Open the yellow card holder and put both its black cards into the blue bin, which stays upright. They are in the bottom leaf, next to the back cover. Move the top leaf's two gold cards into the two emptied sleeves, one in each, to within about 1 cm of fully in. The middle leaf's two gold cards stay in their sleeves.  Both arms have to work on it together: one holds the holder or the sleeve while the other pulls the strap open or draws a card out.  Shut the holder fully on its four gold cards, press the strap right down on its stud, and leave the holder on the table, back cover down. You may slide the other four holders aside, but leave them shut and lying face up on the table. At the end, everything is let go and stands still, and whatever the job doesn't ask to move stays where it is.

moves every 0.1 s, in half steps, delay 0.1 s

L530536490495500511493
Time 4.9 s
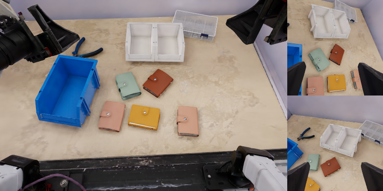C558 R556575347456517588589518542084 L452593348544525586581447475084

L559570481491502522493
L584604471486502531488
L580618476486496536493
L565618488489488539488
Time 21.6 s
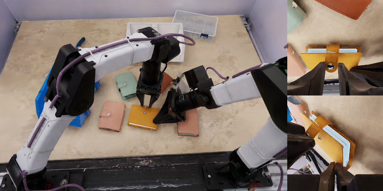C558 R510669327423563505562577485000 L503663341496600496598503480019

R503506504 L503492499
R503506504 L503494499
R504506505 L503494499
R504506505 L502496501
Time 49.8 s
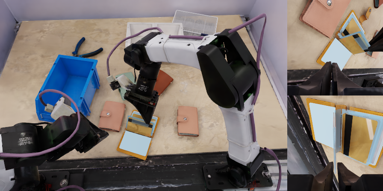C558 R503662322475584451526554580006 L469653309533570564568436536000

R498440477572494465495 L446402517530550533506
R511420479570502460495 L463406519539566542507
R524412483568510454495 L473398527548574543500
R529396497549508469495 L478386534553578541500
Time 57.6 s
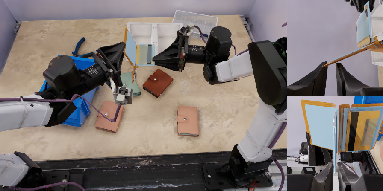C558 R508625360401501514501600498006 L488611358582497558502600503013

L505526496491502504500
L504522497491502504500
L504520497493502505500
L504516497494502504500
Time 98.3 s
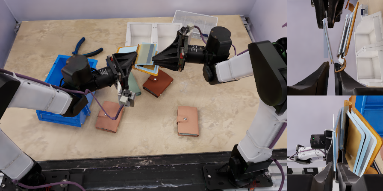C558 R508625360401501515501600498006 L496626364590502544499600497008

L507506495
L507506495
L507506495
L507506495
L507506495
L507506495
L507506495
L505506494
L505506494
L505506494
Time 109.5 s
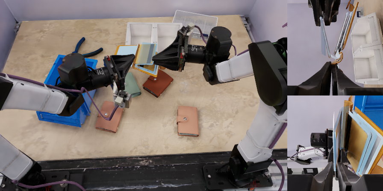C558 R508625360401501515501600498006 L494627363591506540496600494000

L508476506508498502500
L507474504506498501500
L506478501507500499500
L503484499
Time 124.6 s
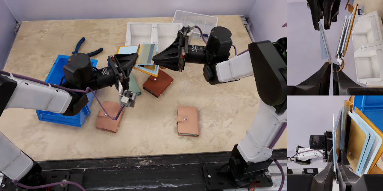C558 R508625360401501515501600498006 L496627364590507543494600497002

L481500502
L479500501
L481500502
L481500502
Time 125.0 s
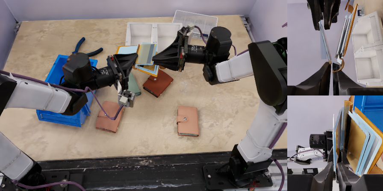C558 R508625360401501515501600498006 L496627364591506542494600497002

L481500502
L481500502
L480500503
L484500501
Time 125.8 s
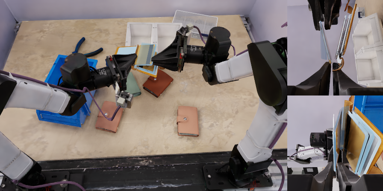C558 R507625360401501514501600498006 L495626363592505540495600498002

R504500505 L490500506
R503500504 L492500507
R503500504 L492500507
R504500502 L492500507
R504500502 L493500505
R504500502 L495502506
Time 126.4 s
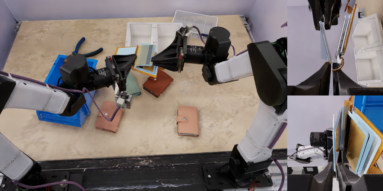C558 R507625359401501513501600498006 L495626362592505540495600497002

R504500502 L495500506
R503500504 L495500506
R503500504 L495502506
L498502504
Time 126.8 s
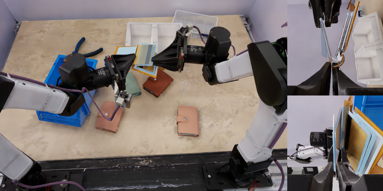C558 R507625359401501514501600498006 L494626363591506540495600497001

L512498495
R496500495 L514496491503506499500
R496500495 L514496491503506499500
R496500498 L512496495
L510496494
L509496496
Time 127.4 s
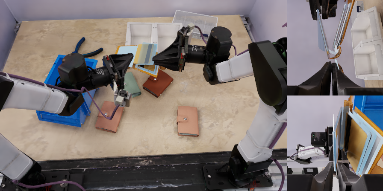C558 R508625360401501515501600498006 L492627364590507544495600496000

L508496497
L504496500
L504496500
L504496502
L502496501
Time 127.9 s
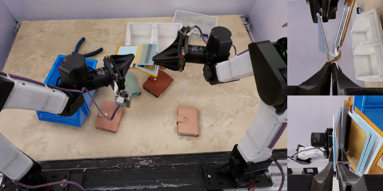C558 R508625360401501515501600498006 L493627364590507543495600496000

L502494501
L502494501
L501494503
L501494503
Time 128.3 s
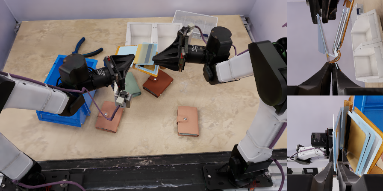C558 R508625360401501515501600498006 L493627364591506542495600496000

L501496503
hold
hold
hold
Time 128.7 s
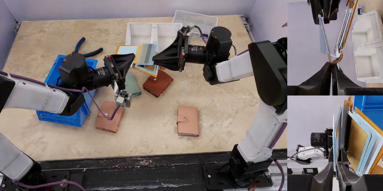C558 R508625360401501515501600498006 L494627364591506542495600497000

hold
L497500501499500497514
L495500502498500495507
L493502501497500492505
L490506502494500490500
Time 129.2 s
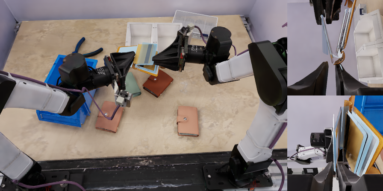C558 R508625360401501515501600498006 L494626364591504542496600499008

L488506501493498487505
L485506499493498487500
L483506498494498490500
L483512498492498494500
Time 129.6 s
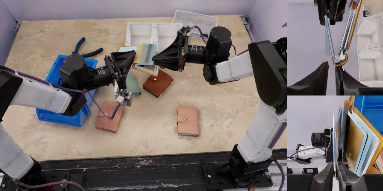C558 R508625360401501515501600498006 L494625364591499541501600499010

L484514496491498495500
L486520497489498499500
L487522495491498500500
L487520498490498502500
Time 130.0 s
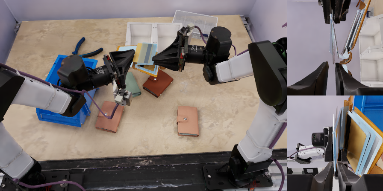C558 R508625360401501515501600498006 L493625364591497541504600499010

L492514498495498502500
L497506501
hold
hold
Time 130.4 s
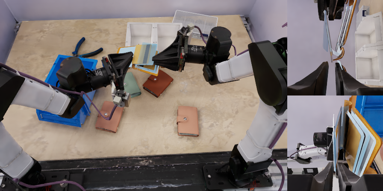C558 R508625360401501515501600498006 L492626364591499542503600496010

hold
L503500499
L507500499
L510500498
L513500497
L514500498
L519498498
L520498497
L521498498
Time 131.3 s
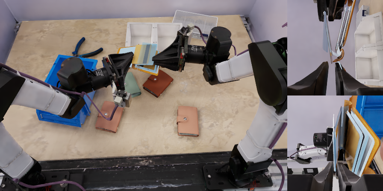C558 R508625360401501515501600497006 L493627364591499542503600496010

L520498497
L518498500
L516498499
L516498499
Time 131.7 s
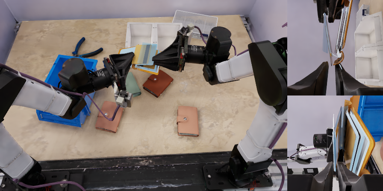C558 R508625360401501515501600497006 L493627364590499543503600496010

L516498499
L516498499
L514498498
L509502500
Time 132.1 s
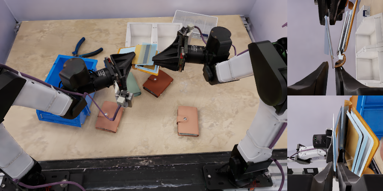C558 R508625360401501515501600497006 L494626363590498543504600496010

L503502504
L500502504
L498504504
L499504502
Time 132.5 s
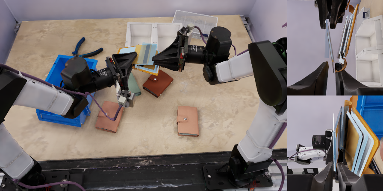C558 R508625360401501515501600497006 L495626363591499542503600496010

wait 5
L497502501499500497500
hold
hold
L496500498496500494500
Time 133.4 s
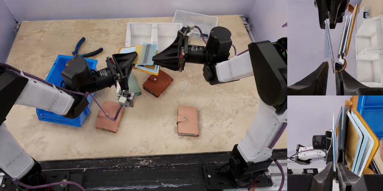C558 R508625360401501515501600498006 L496626364591498542504600497010

L496500498496500494490
L496500498496500494490
L496496498
L497496496
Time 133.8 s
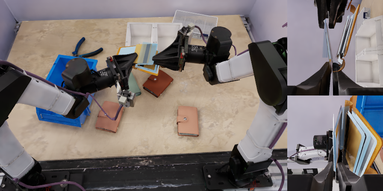C558 R508625360401501516501600498006 L496626364591497542505600496002

L497500496
L497502496
L497504496
L497504496
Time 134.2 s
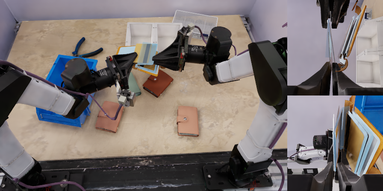C558 R508625360401501515501600498006 L495626364591496542507600495001

L499504497
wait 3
L493504501
L483504503
L478502504
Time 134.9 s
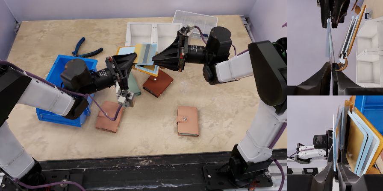C558 R508625360401501515501600498006 L495626363591495542507600496001

L473502504498500504500
L468502506
L463504506499500506500
L456502507500500509500
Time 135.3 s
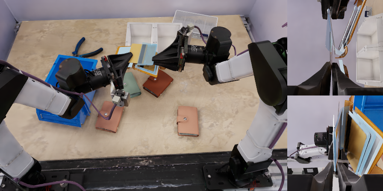C558 R508625360401501515501600498006 L492626364591496542507600496000

L452500507502500510500
L449486508503500513500
L452472507504502513500
L457446505509502514500
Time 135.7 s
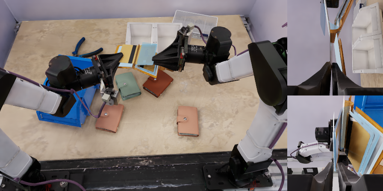C558 R508625360401501515501600498006 L483628366590501543502600492000

L461426505512504515500
L463410506515504514500
L463398510514504512500
L462394508512504511500
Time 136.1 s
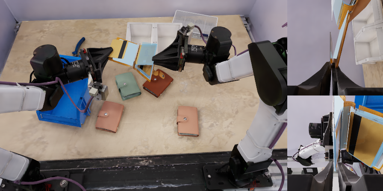C558 R508625360401501515501600499006 L475620366590506543497600492000

L464396504511504510500
L478422500509504509500
L490448497508504506500
L500470496509504505500
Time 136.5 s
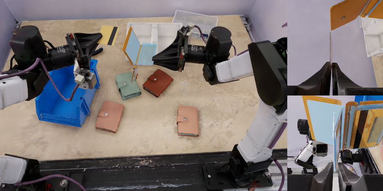C558 R508625360401501515501600499006 L470609367590509543493600493001

L502472501510504503500
L501462503515502501500
L500460504517502502500
L500460504518500500500
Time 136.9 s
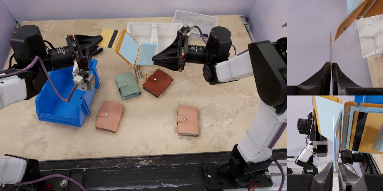C558 R508625360401501515501600498006 L470610367591511541492599491001

L500466504513500500500
L500478500509500500500
L500484500507500499500
L500492500
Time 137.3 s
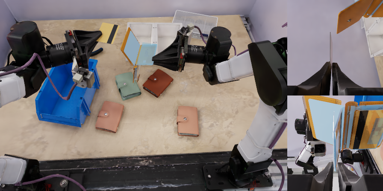C558 R508625360401501515501600498006 L470606367591509541491600496001

hold
hold
hold
hold
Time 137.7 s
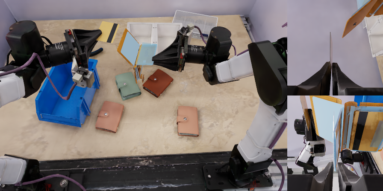C558 R508625360401501515501600498006 L470606367591509541491600498001

hold
hold
L500504500
L500506500
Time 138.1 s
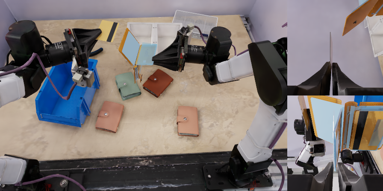C558 R508625360401501515501600498006 L470605367591508541492600499001

L500506500
L497510471495496502500
L494516441491492504500
L492522415489488508500
L494528427486490509500
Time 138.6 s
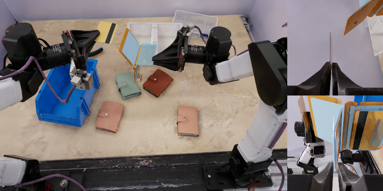C558 R508625360401501515501600498006 L469603363590508543492600500001

L494542432483488511500
L493562436478486513500
L491572421474484516500
L493560436479488514500
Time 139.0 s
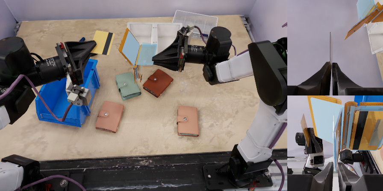C558 R508625360401501515501600498006 L469602350588509546490599499001

L501564442479486514500
L509584446476484517500
L518594447473486518500
L528598458476486517500
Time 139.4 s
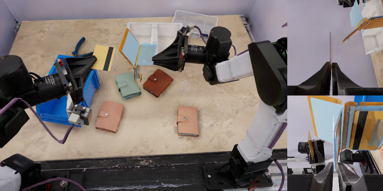C558 R508625360401501515501600498006 L471605338587514547486599497001

L532592476480484517500
L544598484483484516500
L529576497486486513500
L529562501493484510500
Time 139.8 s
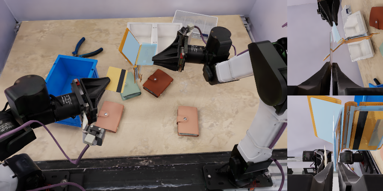C558 R508625360401501515501600498006 L480616330586524544479597489001

L532548503497484505500
L552554491498490504500
L545546491499492502500
L539548498499490502500
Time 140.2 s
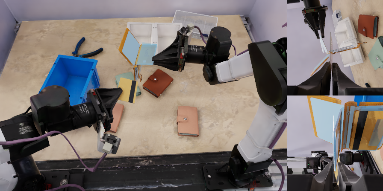C558 R508625360401501515501600498006 L487625328585531544473595485001

L543540495500488500500
L556540491501490498500
L547536488500494500500
L545530496501492498500
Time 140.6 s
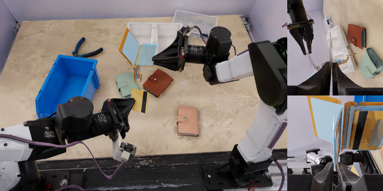C558 R508625360401501515501600498006 L496635325583536543468593483001

L552522500503490495500
L565530495501492494500
L581526492502494492500
L585508501505492487500
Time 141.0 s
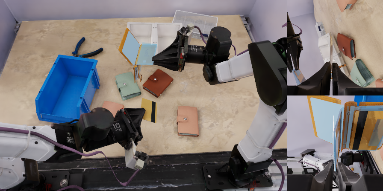C558 R508625360401501515501600498006 L503645323580542542463591481001

L581492508506492483500
L582496506506492483500
L579500504506492485500
L575506503504492488500
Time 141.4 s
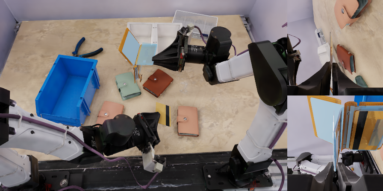C558 R508625360401501515501600498006 L515650322581540543464591481001

L553498502504494488500
L544494502503494490500
L538494501503494490500
L541500499502496492500
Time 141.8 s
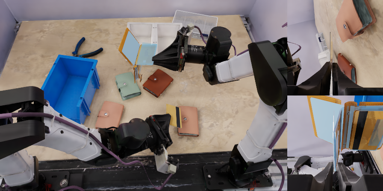C558 R508625360401501515501600498006 L523652322581539544466592482001

L535504498501496494500
L528502498501496494500
L527498500503496495500
L526496498503496495500
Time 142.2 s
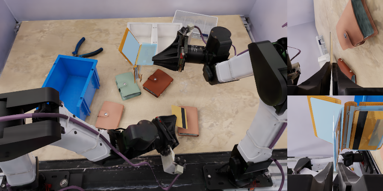C558 R508625360401501515501600498006 L527654322581538544467592482001

L526498498503496495500
L524500497503496495500
L520500497501496494500
L514498498500496496500
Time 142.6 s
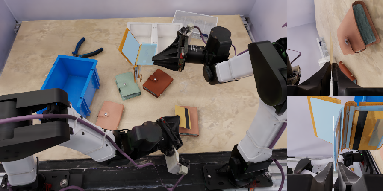C558 R508625360401501515501600498006 L530655322581538545467593482001

L511492497501496494500
L510490498501496494500
L508492497
L508494497
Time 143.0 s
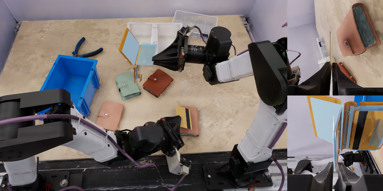C558 R508625360401501515501600498006 L531655322581537545468593482001

L508494497
L504496500
hold
hold
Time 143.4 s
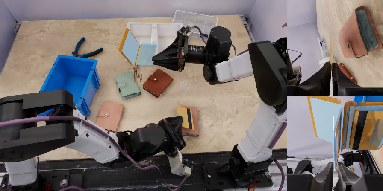C558 R508625360401501515501600498006 L532655322581536546469593482001

hold
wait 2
L497512505
L495522509
L495524511
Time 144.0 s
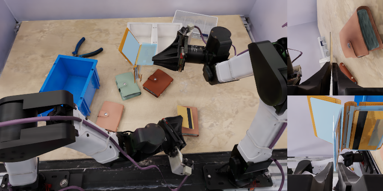C558 R508625360401501515501600498006 L532655322581535547470594482001

L493524510
L492518512
L489518512
L489516508
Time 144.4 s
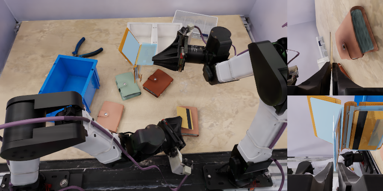C558 R508625360401501515501600498006 L532658323581535547471594482001

L491518504
L490520502
L491526500500504504500
L488528501500504504500
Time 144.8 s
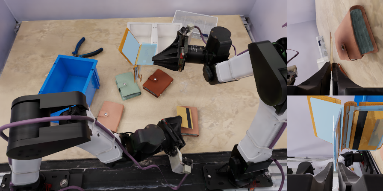C558 R508625360401501515501600498006 L532659324581534548472594482001

L488522501500504504500
L488516501500504504500
L488512501502504505500
L488512501502504505500
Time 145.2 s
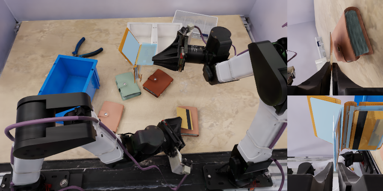C558 R508625360401501515501600498006 L532660324581534547472594481001

L487514500502504505500
L487514500501504507500
L487514500501502507500
L491512500
